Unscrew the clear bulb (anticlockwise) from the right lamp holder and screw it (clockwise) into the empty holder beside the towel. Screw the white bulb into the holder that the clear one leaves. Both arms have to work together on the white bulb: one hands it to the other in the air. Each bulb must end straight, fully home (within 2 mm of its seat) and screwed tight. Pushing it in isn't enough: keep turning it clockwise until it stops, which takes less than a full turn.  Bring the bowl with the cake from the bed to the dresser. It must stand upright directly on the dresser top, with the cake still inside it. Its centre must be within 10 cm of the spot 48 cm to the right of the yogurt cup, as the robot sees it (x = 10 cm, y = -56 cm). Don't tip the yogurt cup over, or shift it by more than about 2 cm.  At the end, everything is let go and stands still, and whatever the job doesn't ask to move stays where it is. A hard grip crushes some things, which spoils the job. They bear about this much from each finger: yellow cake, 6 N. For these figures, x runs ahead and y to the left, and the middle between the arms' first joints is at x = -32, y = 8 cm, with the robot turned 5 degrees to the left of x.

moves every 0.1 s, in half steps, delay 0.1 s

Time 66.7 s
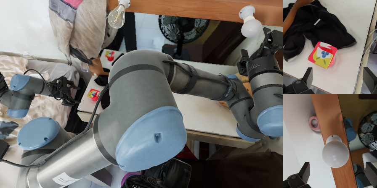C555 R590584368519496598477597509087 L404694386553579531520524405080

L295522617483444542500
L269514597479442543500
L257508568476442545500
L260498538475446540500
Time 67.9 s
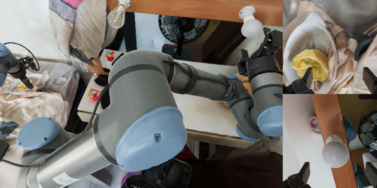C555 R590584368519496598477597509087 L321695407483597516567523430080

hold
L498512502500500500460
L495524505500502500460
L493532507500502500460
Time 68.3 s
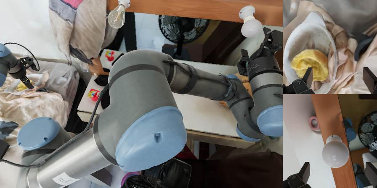C555 R590584368519496598477597509087 L321696407483597516567523430073

L493528507500504500460
L495522505500502500473
L497520504500500500485
L497524504500500500493
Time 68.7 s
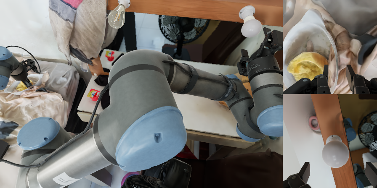C555 R590584368519496598477597509087 L320701408484597516566523429028

L495530505
L493532507
L495528505
L497520504
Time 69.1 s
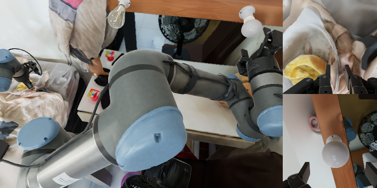C555 R590584368519496598477597509087 L319706409483597516566523428024

L498516502
L500508502500500498476
L500504502500500498476
L500500502500500500476
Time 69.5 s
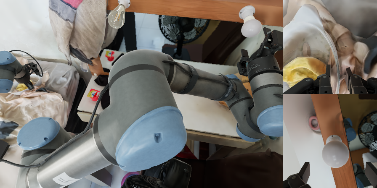C555 R590584368519496598477597509087 L318708409484597516566523428017

L500500500500500500490
L500500500500500500495
L502500500500500500495
L500500500500500500495
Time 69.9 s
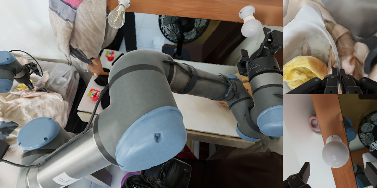C555 R590584368519496598477597509087 L318708409484597516566523429005

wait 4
L500488500
L500476500
L500466500
L500466502
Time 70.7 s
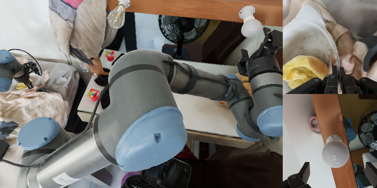C555 R590584368519496598477597509087 L318706409484597516566522428005

L500466502
L500466502
L500466500
L500466500
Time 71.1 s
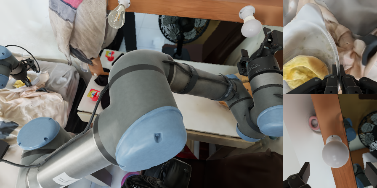C555 R590584368519496598477597509087 L318700409484597516566522428005

L500466500
L500466500
L500478500
L500488500
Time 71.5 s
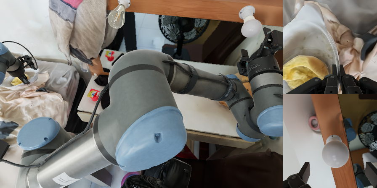C555 R590584368519496598477597509087 L318694409484597516566522428005

hold
hold
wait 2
L512500502500504500495
L544498501498520502495
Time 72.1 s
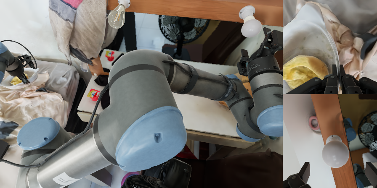C555 R590584368519496598477597509087 L319693409484597516566522428005

L593496500496544501495
L644494490494568501495
L683492476494584501495
L709490452493594503495
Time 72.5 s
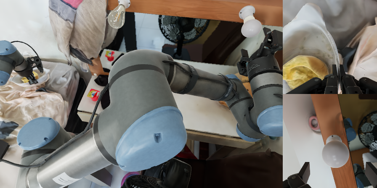C555 R590584368519496598477597509087 L337693408488598517542520412005

L719488428495602503495
L720486401495604503495
L706486383495602503495
L682486373495594503495
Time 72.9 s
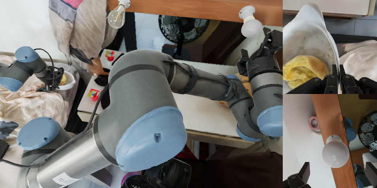C555 R590584368519496598477597509087 L375691394498598518482517403005

L649488377497580504495
L611488397498562502495
L568492432500538502495
L527496470500518502495
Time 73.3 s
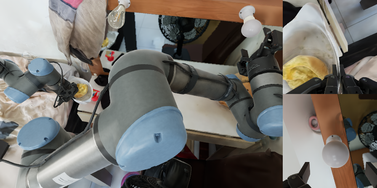C555 R590584368519496598477597509087 L400689373504599516439515422005

L507498493
hold
hold
hold
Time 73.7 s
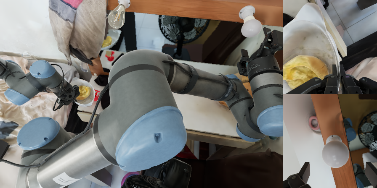C555 R590584368519496598477597509087 L403689371504599515435514425005

hold
L509500506
L532502514500504498495
L564506527503506496495
L599512537505510497495
L629518542505512497495
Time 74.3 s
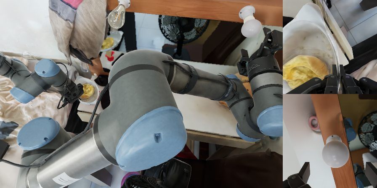C555 R590584368519496598477597509087 L410689374506598517433516427005

L655524543507516497495
L674532538507518495495
L692538527507520495495
L701546514507520495495
